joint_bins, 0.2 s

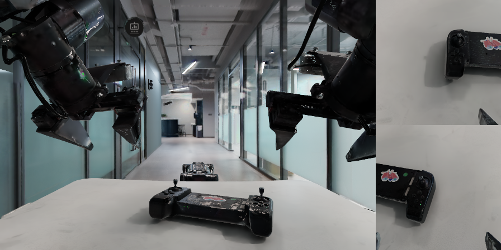R joints 39 70 28 0 29 36, 290 -155 144, 77 5 -64, -6 -99 -14, 88. L joints -28 83 44 -4 -5 -9, 351 132 146, 66 -26 -71, -30 -95 7, 88. Camera -23 7 182, 100 1 -2, 1 -100 0

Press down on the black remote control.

130 149 146 117 122 141 255 126 157 161 105 136 129 255
